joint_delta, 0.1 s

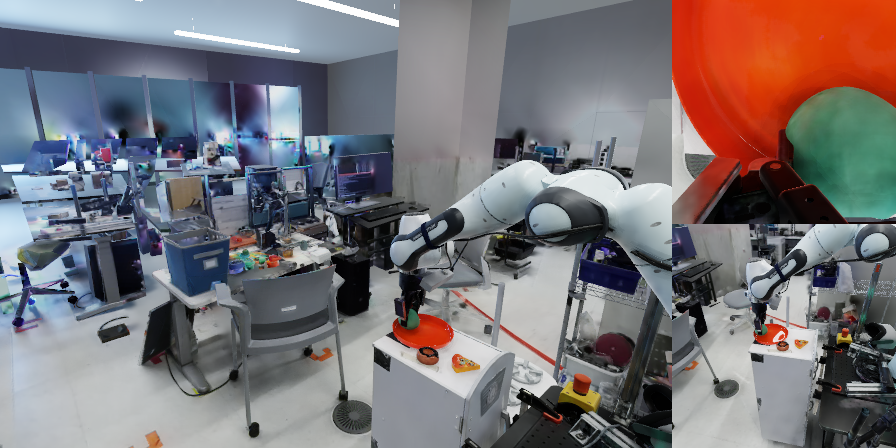R joints 13 39 -18 -93 14 130 -20, 688 -26 27, 0 0 -100, -18 98 0, 55. Camera -1 772 626, 77 -57 -27, -60 -80 0

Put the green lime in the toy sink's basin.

R503465491489492477488460
